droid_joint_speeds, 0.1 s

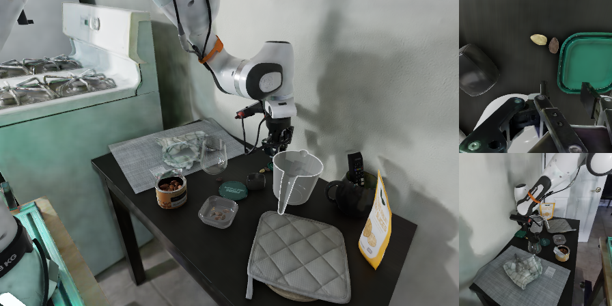R joints 14 42 -22 -99 10 143 79, 685 -90 66, 7 -14 -99, 100 2 7, 41. Camera 91 -429 502, 61 58 -54, 70 -71 4

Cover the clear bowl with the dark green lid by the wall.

[0.00, -0.01, 0.01, -0.01, 0.00, 0.00, 0.00, 0.54]
